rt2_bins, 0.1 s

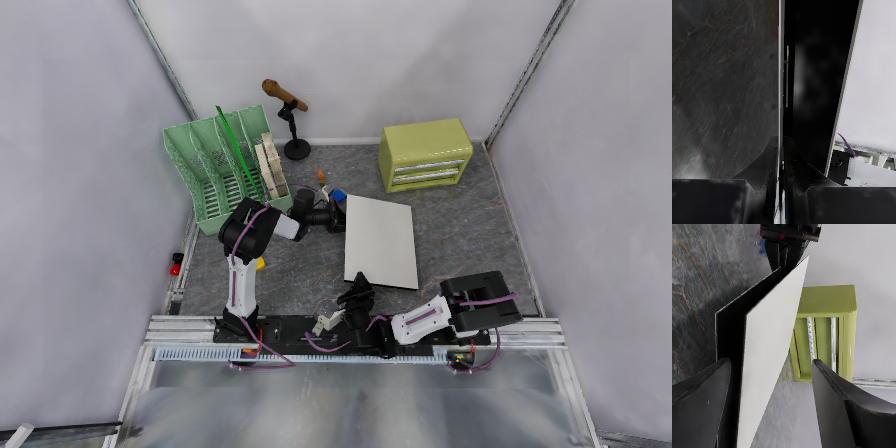R 120 -19 102, 91 37 -17, 24 -15 96, 61. L 335 -20 57, 20 -94 -27, -2 -27 96, 2. Camera -165 7 948, 49 3 -87, 1 -100 -3

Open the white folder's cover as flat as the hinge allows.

0 134 123 129 128 132 125 75 128 128 128 128 128 128 255
